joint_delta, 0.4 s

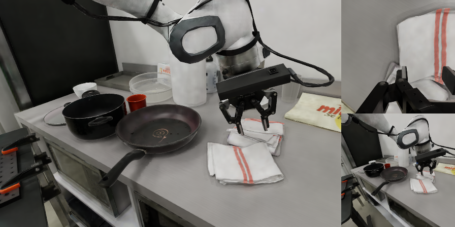R joints -20 55 -14 -76 11 144 -80, 687 -415 116, 18 -19 -97, -68 68 -26, 54. Camera 261 -674 408, 50 75 -44, 80 -59 -9

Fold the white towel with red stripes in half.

R476566509596494497470501
